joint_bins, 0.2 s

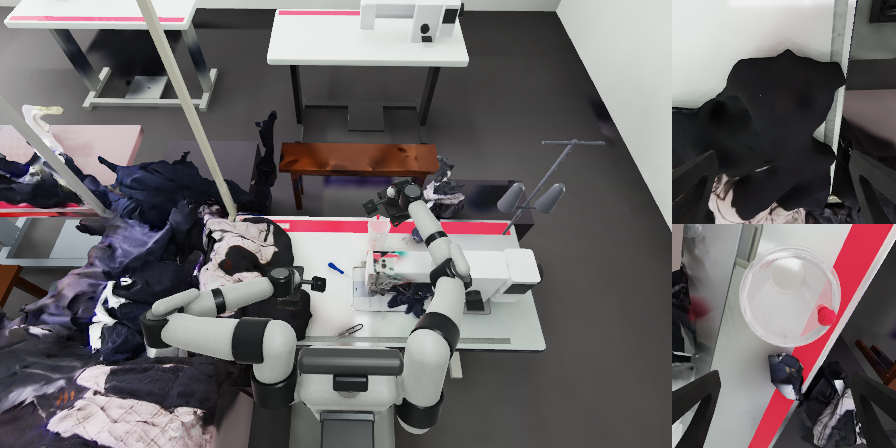R joints -56 19 -40 -60 -35 0 -87, 596 -153 239, 0 0 -100, 94 35 0, 89. L joints -53 72 -75 -142 -8 57 -58, 297 174 212, -1 -1 -100, -100 2 1, 89. Camera -129 19 1349, 52 2 -85, 3 -100 0

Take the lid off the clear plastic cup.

128 127 129 130 127 127 128 252 128 128 128 128 128 128 128 252
